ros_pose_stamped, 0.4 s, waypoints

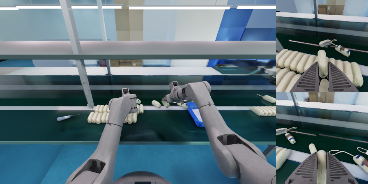R 619 -189 102, 74 17 -65, 22 -97 0, 28. L 562 125 96, 78 19 -60, 24 -97 1, 29. Base. Camera -121 25 603, 86 0 -50, 0 -100 0
right_pose: {position: {x: 0.6187, y: -0.1887, z: 0.1019}, orientation: {x: -0.903, y: -0.102, z: -0.414, w: 0.049}}
right_gripper: {position: 0.0276}
left_pose: {position: {x: 0.5620, y: 0.1255, z: 0.0960}, orientation: {x: -0.888, y: -0.109, z: -0.444, w: 0.051}}
left_gripper: {position: 0.0293}
base: {forward: 0.0000, left: 0.0000, turn_left: 0.000}

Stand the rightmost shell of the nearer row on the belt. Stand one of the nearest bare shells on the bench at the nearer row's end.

right_pose: {position: {x: 0.5896, y: -0.1512, z: 0.1025}, orientation: {x: -0.906, y: -0.085, z: -0.413, w: 0.042}}
right_gripper: {position: 0.0223}
left_pose: {position: {x: 0.5920, y: 0.1748, z: 0.0962}, orientation: {x: -0.888, y: -0.109, z: -0.444, w: 0.051}}
left_gripper: {position: 0.0243}
base: {forward: -0.0001, left: 0.0000, turn_left: 0.000}
